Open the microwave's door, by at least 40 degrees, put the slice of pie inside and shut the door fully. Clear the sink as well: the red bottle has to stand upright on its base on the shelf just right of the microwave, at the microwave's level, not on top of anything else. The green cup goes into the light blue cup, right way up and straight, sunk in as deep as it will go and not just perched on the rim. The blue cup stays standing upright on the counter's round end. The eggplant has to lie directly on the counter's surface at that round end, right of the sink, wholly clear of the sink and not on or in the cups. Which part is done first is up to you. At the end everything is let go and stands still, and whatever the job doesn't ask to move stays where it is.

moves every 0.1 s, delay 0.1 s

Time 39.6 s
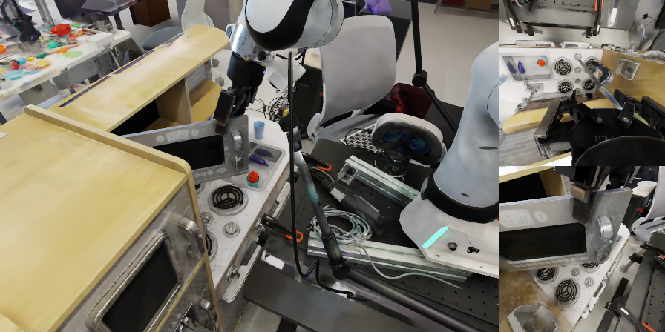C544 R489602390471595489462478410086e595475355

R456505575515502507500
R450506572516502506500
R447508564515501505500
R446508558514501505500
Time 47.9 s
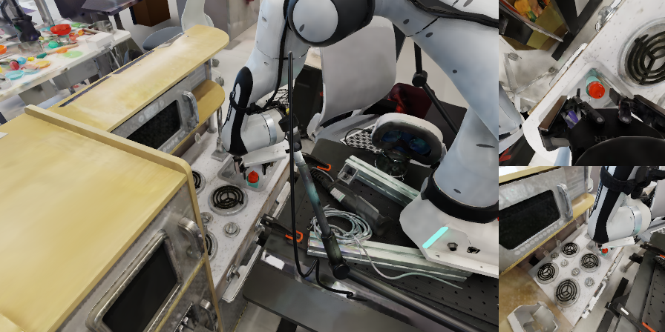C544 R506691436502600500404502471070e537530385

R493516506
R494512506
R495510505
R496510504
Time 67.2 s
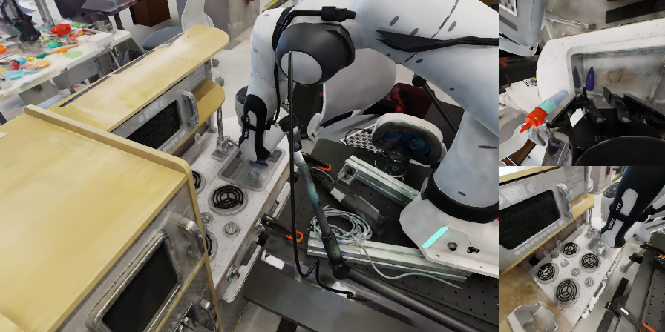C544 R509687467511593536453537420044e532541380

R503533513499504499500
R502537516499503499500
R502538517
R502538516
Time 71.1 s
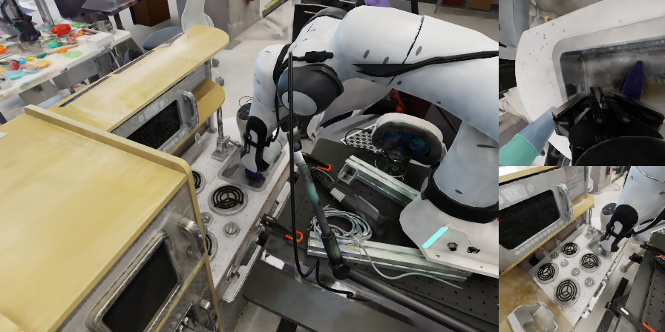C544 R511706474514593535451537421008e534560387

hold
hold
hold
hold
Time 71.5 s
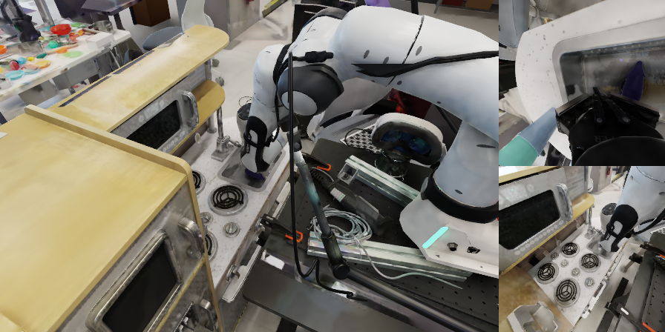C544 R512706474514593535451537421000e534560387

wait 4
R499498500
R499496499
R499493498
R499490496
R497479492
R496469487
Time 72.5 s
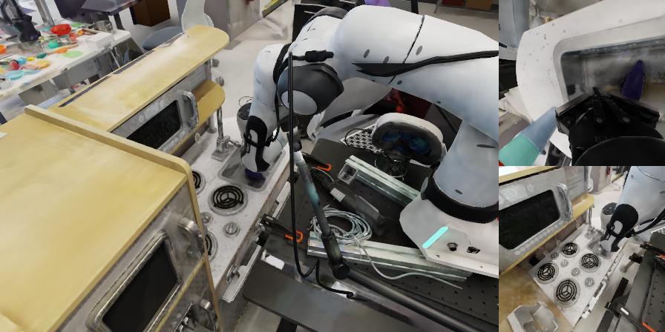C544 R511705474513593535450537422000e534559387

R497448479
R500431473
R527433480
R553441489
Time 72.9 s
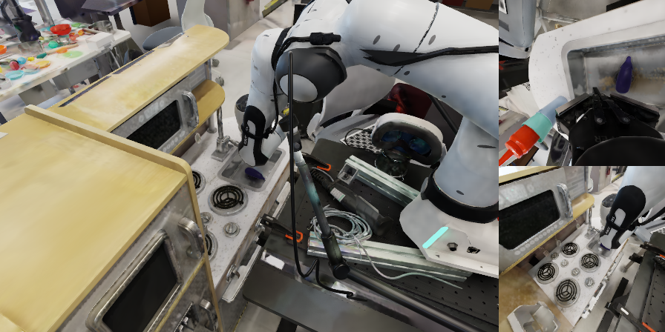C544 R509694472512592536450537422000e533549384

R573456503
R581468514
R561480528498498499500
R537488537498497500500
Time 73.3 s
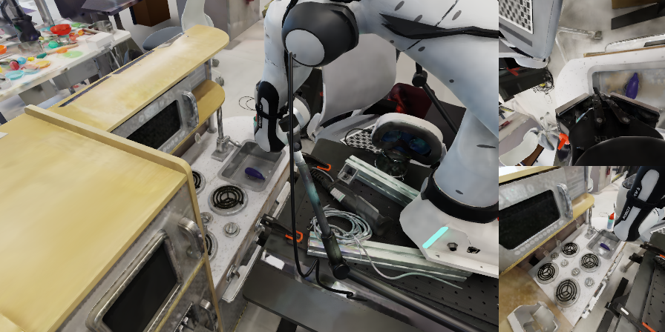C544 R529681475514592537448539423000e537535387

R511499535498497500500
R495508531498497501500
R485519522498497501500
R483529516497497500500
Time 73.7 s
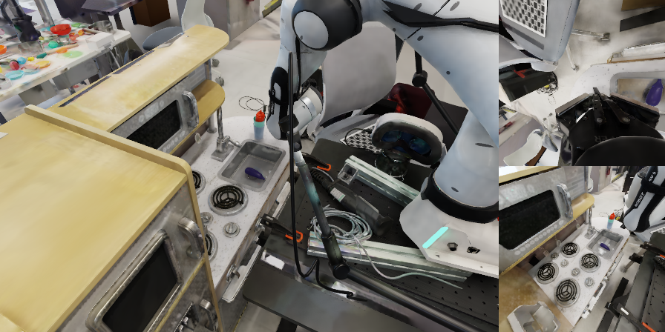C544 R537679485514592537448538424000e543534395

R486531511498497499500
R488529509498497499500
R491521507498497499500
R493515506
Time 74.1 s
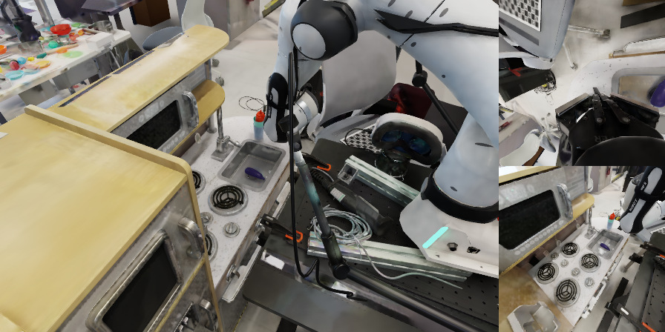C544 R534685487513592536449538423000e543539398

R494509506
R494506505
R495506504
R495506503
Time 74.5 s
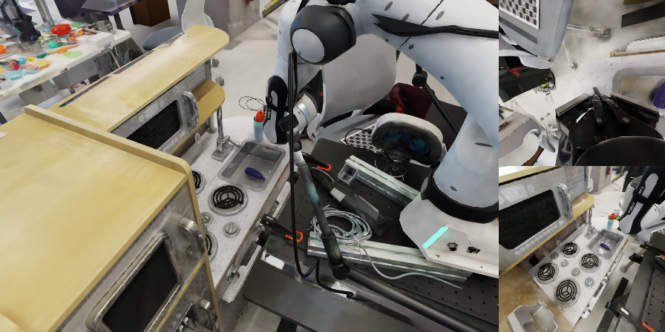C544 R534686488513592536449538423000e543541398

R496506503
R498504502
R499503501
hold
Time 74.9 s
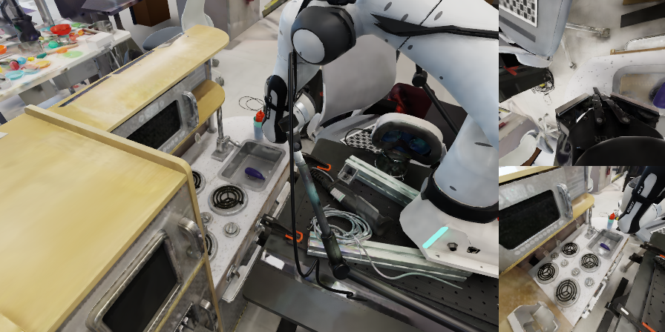C544 R533688489513593535450537421000e544542399

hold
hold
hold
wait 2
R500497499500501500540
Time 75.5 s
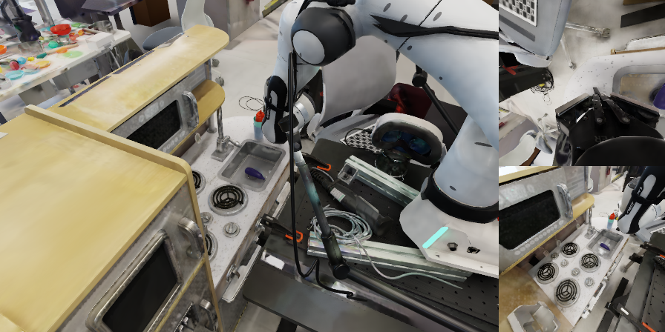C544 R533688489513593535451536421000e544543400

R500495498500501500540
R499491497500501500540
R498486495500501500540
R490477483497500501537
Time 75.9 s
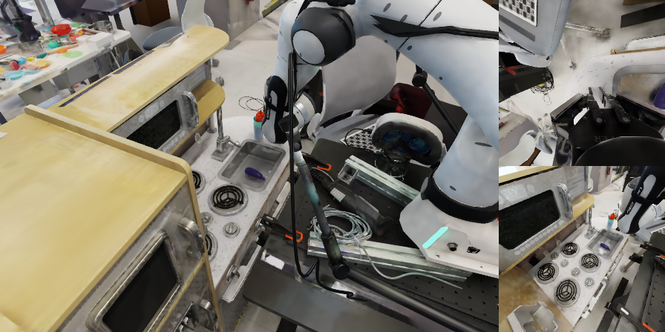C544 R533688489513593535451536421025e544542399

R483468471495500501528
R469473451488500504520
R458480435482500506511
R452487427478500507500
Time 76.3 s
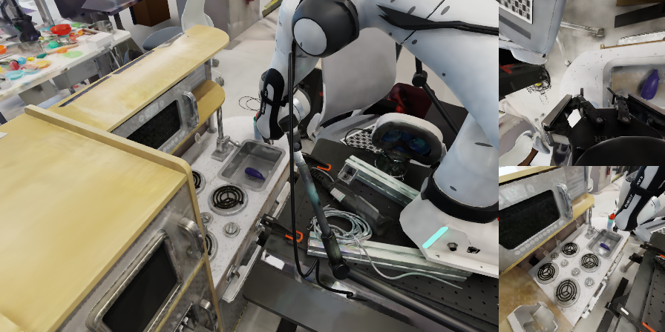C544 R525684483511595530450531419057e544537398

R453490428477500508500
R461497439479500507500
R469504448482501507500
R482520466487501505500
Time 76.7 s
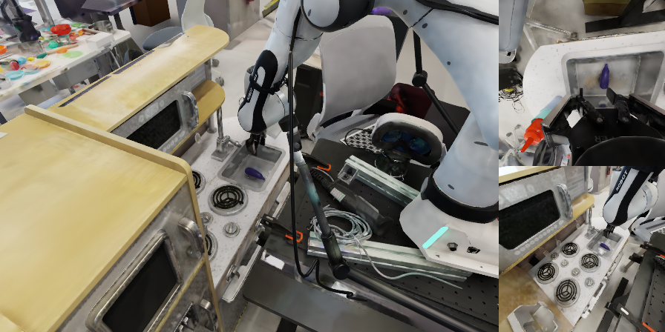C544 R509684463504600509450509414059e547530399

R491533480492501503500
R497539491496501501500
R499542496
R498541498
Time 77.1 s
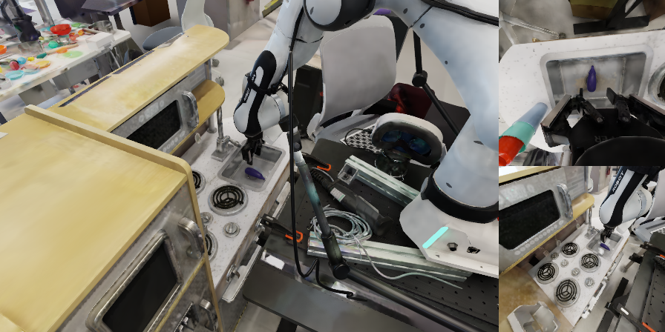C544 R506690456501600500450501413059e549534402

R497538499
R496536501
R496535502
R496530503501502502500
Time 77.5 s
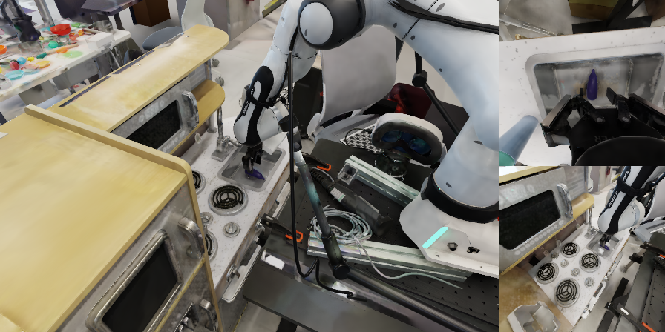C544 R507700455502600499450500413059e548542404

R496525503501502502500
R496517502501502502500
R496511502501502503500
R496507501501502502500
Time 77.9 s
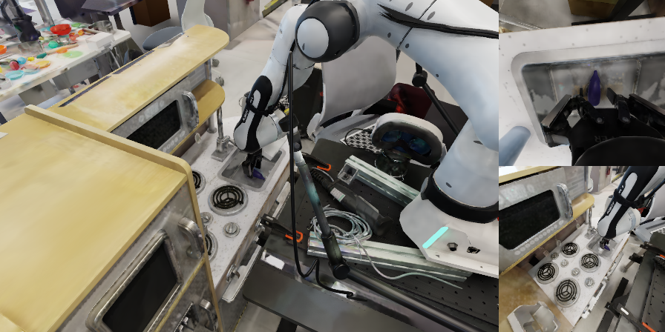C544 R507706456502600498450500413059e547548404

R497505501501502502500
R498505501
R499505500
R499505500
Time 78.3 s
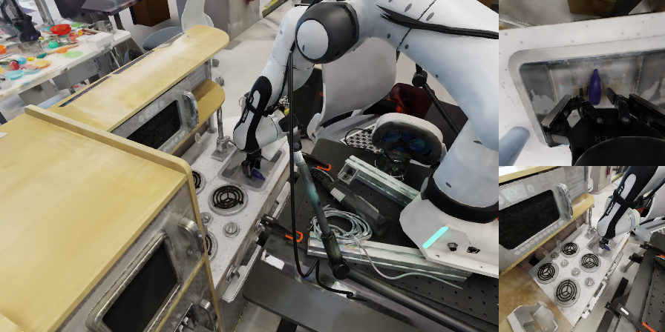C544 R506706456502600498449499414059e547549405

R499504499
R499502500
hold
hold
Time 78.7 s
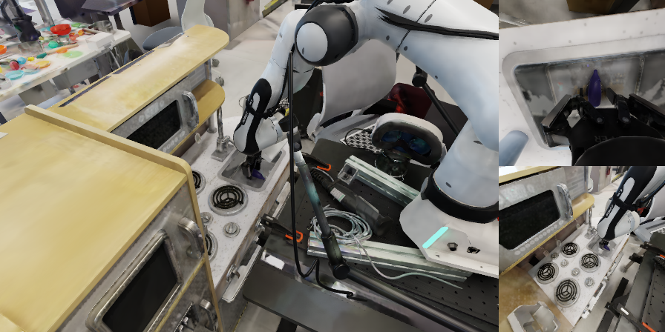C544 R506707456500600499448499414059e547550405

hold
hold
hold
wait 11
R502499500500500500460
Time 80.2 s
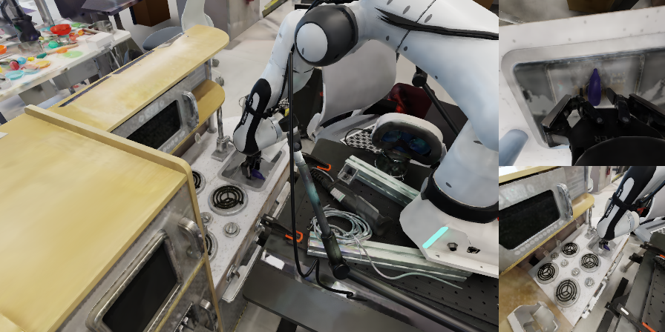C544 R505707456500600499449499414059e547550405

R502499500500500500460
R502499500500500500460
R502499500500500500460
R502499500500500500464
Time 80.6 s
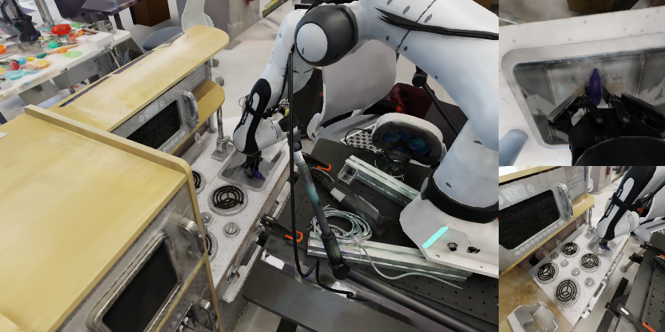C544 R505707456500600499449499414033e547550405

R502499499500500500471
R502499499500500500473
R502499499500500500473
R502499499500500500473
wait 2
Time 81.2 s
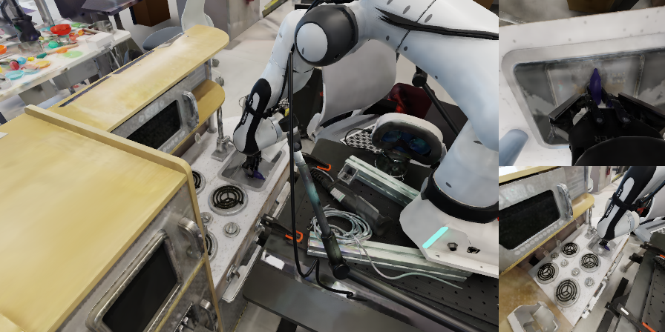C544 R506707456500600499449499414027e547550405

hold
hold
R499497501
R499496501
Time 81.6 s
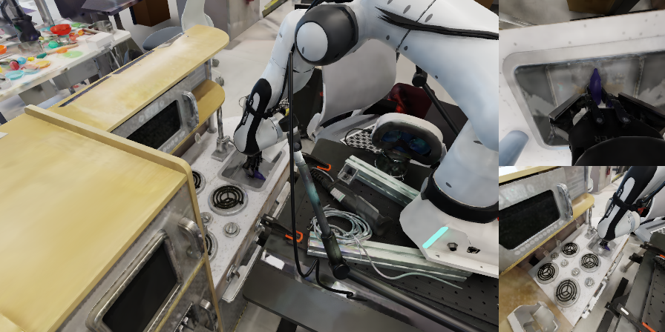C544 R506707456500600499449500414027e547549405

R499493501
R499490501
R499480501
R499470501
R502451503
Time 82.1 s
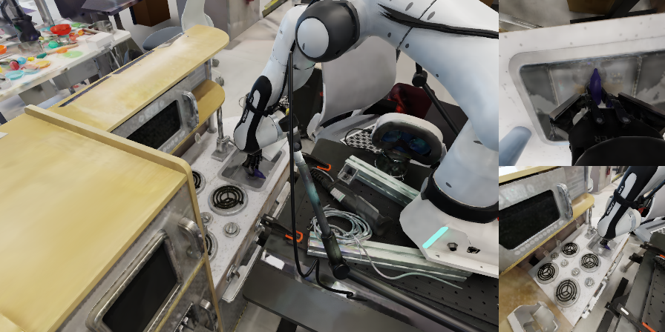C544 R506705456500600499449500414027e548546404

R507434504
R527435515
R546442524
R560458536
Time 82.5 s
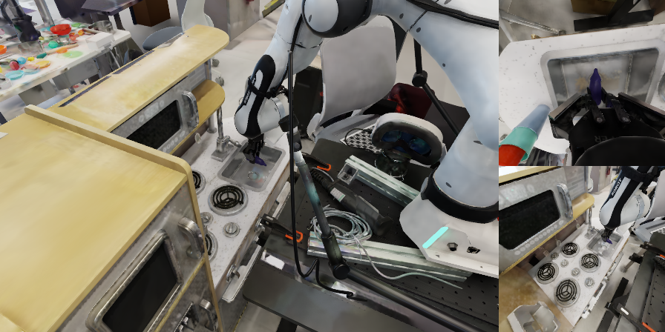C544 R508689461499600502449501414027e551535404

R565473545497500499490
R555488550
R541498552
R524506547
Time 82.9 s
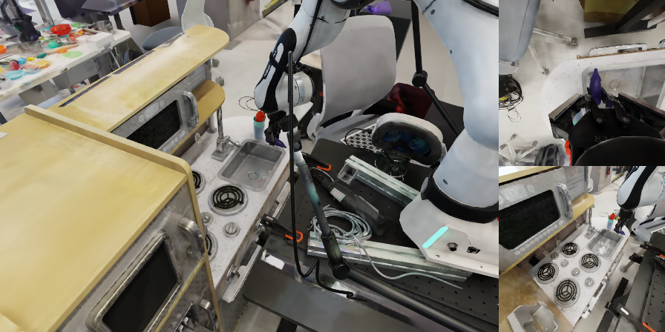C544 R528681475499600501448501415027e561527410

R510511543
R500523532
R495532522
R493534514
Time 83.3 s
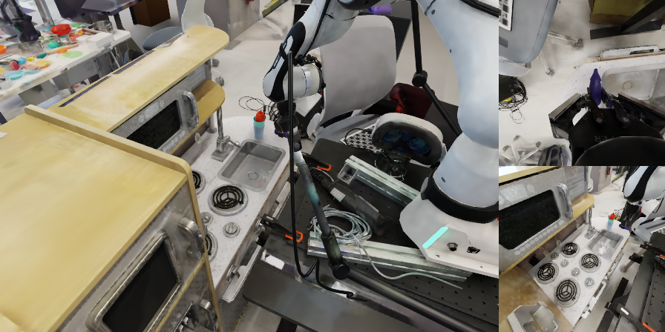C544 R535681485499600500447500415027e566529414

R492532510
R491523509
R491515510
R491509510
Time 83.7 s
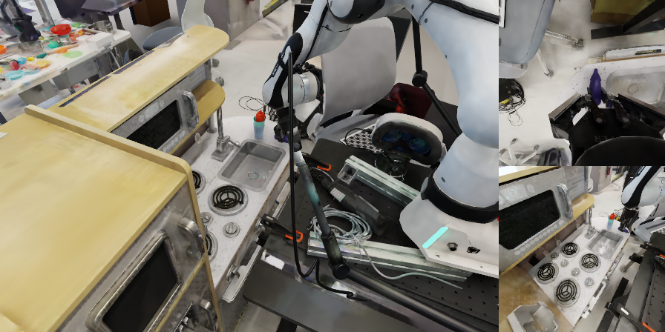C544 R535687486500600500448500415027e565535416

R492507509
R492506508
R493507507
R494506506
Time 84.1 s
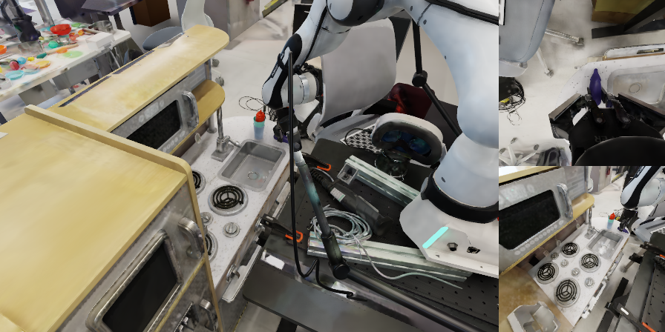C544 R535688487500600500449500414027e565537416

R495504506
R496502505
R497500503
R498499501
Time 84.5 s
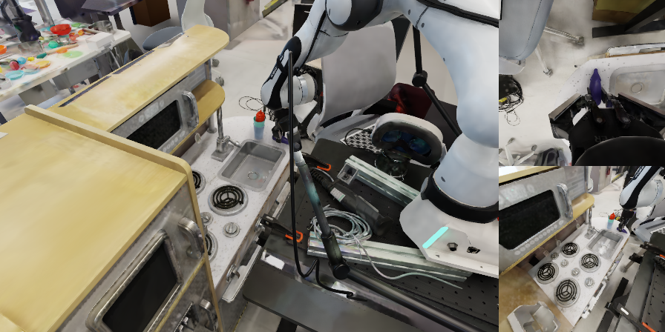C544 R533690488500600499449499414027e565539417

R499498499
R500498498
R501499498
R501499498
